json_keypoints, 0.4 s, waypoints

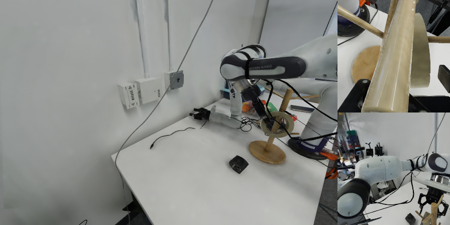R 594 -210 211, -64 -9 -76, -35 92 19, 70. Camera 452 456 553, 70 -54 -48, -63 -78 -5
{"arm": {"points": [670.7, -199.7, 302.3, 609.5, -251.5, 202.4, 578.2, -169.0, 219.2]}}

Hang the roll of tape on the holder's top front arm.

{"arm": {"points": [674.2, -196.9, 299.2, 612.3, -248.8, 199.7, 581.2, -166.5, 216.5]}}
